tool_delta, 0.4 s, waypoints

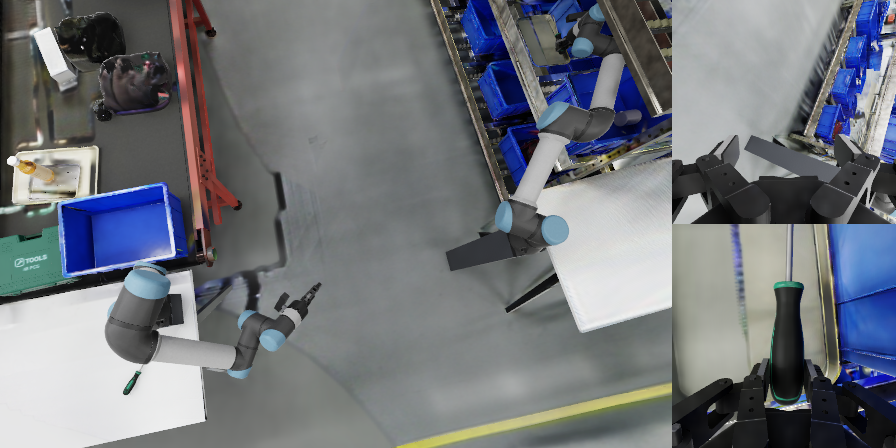R 1102 1413 1186, 13 97 22, 98 -15 10, 29. L -83 1377 26, 48 64 60, 40 -77 50, 85. Camera 1650, 0 98 21, 100 0 0

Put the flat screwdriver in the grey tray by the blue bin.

R498506517499500501471 L500500500500500500501
